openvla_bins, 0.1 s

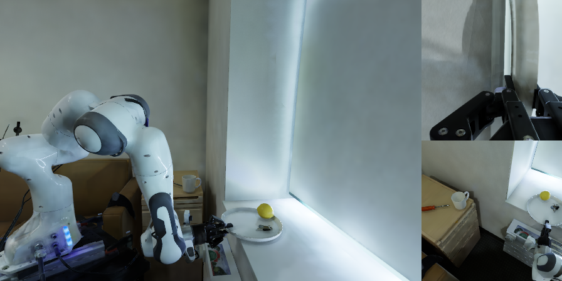R 77 363 859, 93 -2 37, 3 -99 -13, 21. Camera 496, 0 -99 -14

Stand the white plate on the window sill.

128 128 128 128 128 128 1
